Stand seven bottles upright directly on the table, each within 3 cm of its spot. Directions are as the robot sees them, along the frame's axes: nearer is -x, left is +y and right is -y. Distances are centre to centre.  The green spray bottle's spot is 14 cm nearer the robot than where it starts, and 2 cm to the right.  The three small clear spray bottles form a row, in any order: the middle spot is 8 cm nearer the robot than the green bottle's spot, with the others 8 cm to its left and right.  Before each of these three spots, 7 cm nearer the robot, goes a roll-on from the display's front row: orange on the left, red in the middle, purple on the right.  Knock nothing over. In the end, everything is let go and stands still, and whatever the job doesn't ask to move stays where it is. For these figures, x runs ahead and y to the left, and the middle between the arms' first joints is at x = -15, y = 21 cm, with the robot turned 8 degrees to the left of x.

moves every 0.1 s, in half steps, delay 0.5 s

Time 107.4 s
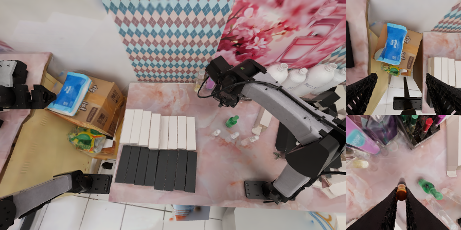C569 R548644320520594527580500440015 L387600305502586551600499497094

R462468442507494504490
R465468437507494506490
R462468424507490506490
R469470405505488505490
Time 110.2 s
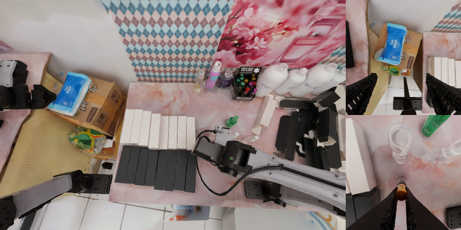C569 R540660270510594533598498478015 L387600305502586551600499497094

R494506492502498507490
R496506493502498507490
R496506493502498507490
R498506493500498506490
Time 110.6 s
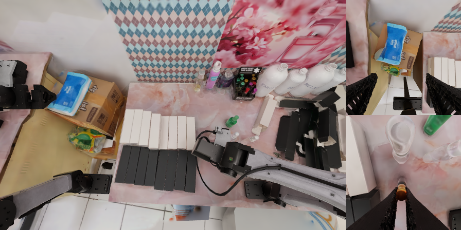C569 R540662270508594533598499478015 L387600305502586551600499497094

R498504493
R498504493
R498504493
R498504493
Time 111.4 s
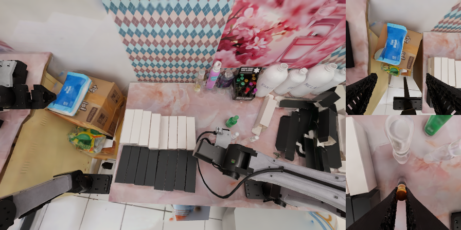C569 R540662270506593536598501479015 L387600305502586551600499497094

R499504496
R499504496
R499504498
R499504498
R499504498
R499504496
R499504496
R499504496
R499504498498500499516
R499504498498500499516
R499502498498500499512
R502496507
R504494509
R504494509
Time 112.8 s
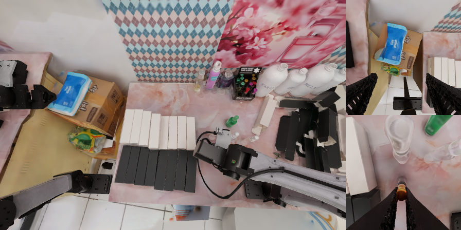C569 R540662270505593535598502479018 L387600305502586551600499497094

R501460502
R500428494
R509390506
R524370519505502497500
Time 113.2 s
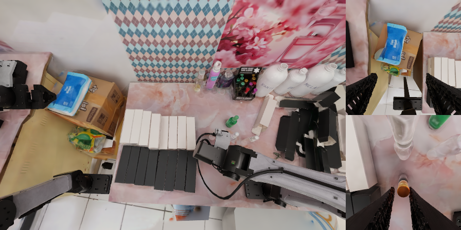C569 R539663268504594533598503480030 L387600305502586551600499497094

R551390541503502495500
R572416556502502492500
R581442561501500490500
R573458561501494490500
R564464564502492494500
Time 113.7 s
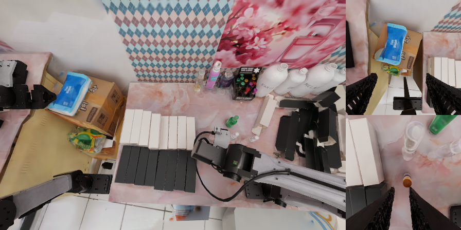C569 R535652269501594533598505481030 L387600305502586551600499497094

R557466565502490499500
R552468568503490503500
R543468571505488505500
R538466576506488508500
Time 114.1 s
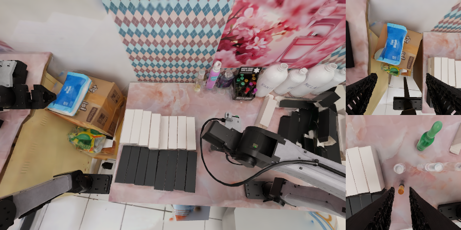C569 R545645280506594533597502476030 L387600305502586551600499497094

R532466581508488508500
R531472585508488508500
R529480584507490506500
R531486587507490506500
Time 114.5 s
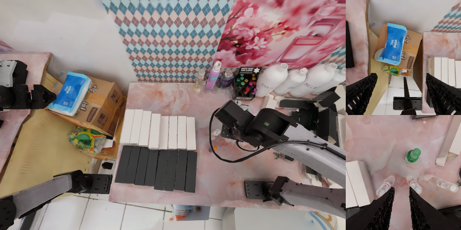C569 R556645289511595530597497475030 L387600305502586551600499497094

R532484589507490506500
R532482589509490506500
R532484591509490506500
R532488591509490506500
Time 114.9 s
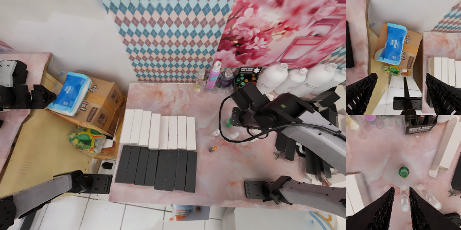C569 R565642301509595531597499476030 L387600305502586551600499497094

R534492592509490506500
R534498592509490506500
R534502592509492504500
R531504587511492505500
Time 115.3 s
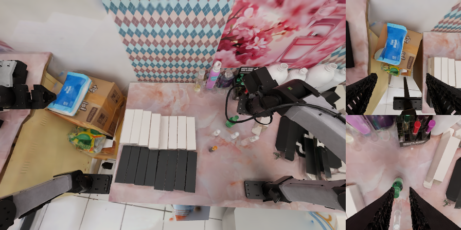C569 R572643312509595530597499476030 L387600305502586551600499497094

R519498569511492505500
R515498560511492505500
R512496557511494505500
R514498557511494505500
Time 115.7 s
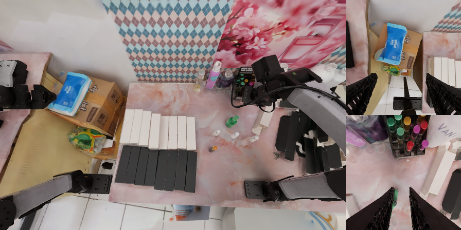C569 R580646323508595529597499477030 L387600305502586551600499497094

R513498553511496505500
R510494548511496505500
R507490545511496505500
R507490543511496505500
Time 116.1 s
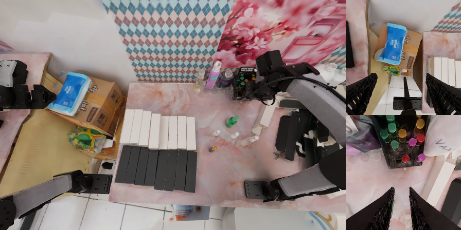C569 R583649330507595529598499478030 L387600305502586551600499497094

R508492541511498505500
R508492541511498505500
R506490541511498505500
R502488538511498505500
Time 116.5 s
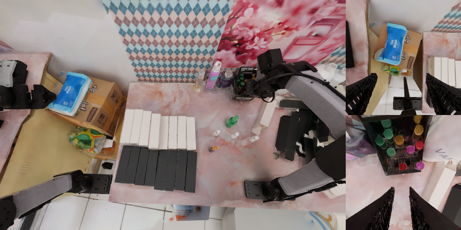C569 R586651334507596529598499479030 L387600305502586551600499497094

R501484533512498503500
R501484529512498503500
R501484527512498503500
R501484527510498503500
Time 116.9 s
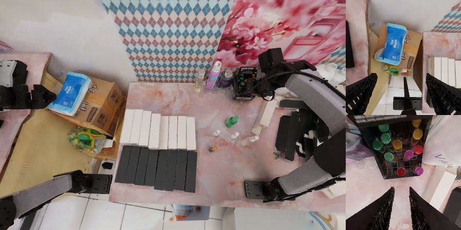C569 R587653336506596529598500479030 L387600305502586551600499497094

R500484525509498504500
R500486523507498504500
R500490515505498503500
R498496508
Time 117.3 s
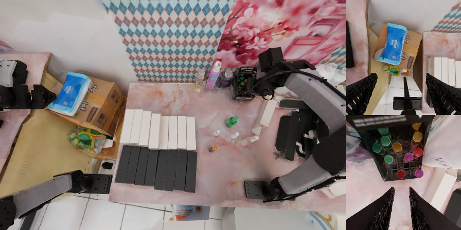C569 R587653337506595530598500479030 L387600305502586551600499497094

hold
hold
hold
hold
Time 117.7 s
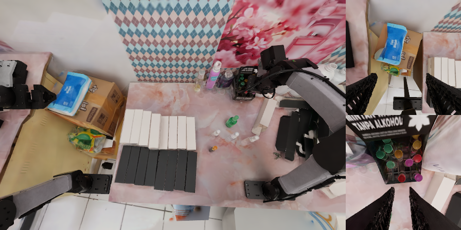C569 R587651340505594533598502480030 L387600305502586551600499497094

hold
R501516504
R502530509
R504538509
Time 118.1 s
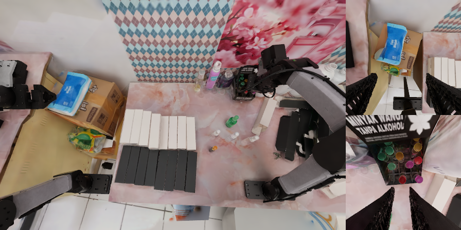C569 R587651340504594533598503480030 L387600305502586551600499497094

R505542505
R504540499
R505542495
R504542491
R504542491494502498500
R505540489494502498500
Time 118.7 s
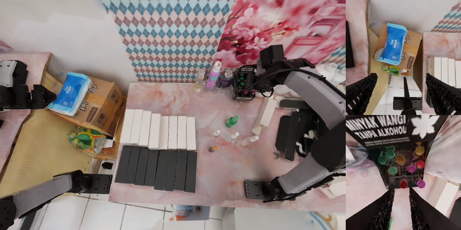C569 R587653343504593535598503481030 L387600305502586551600499497094

R507538489494502498500
R506532487494502498500
R506528485494502498500
R507526483494502498500
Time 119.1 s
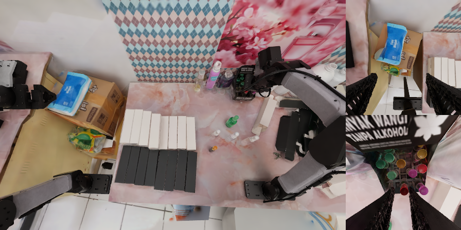C569 R587656344504593536598504481030 L387600305502586551600499497094

R507524481492502498500
R507524481492502498500
R507524481492502498500
R507520483494502498500
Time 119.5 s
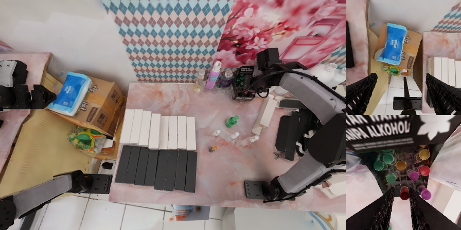C569 R587658345504593537598504481030 L387600305502586551600499497094

R505512489
R503504497
hold
hold
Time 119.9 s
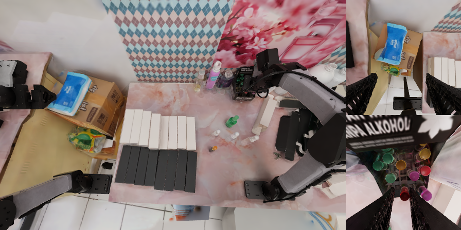C569 R587659344504593535598503481030 L387600305502586551600499497094

hold
hold
R502498499500500500479
R502498499500500500479
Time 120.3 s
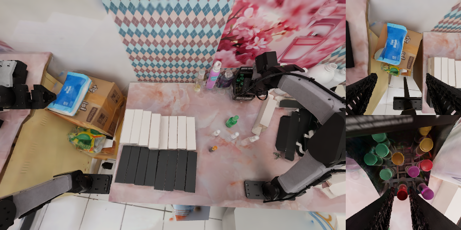C569 R587661343504594534598503480030 L387600305502586551600499497094

R502498499500500500490
R500498500500500500494
R500498500500500500494
R500498500500500500494
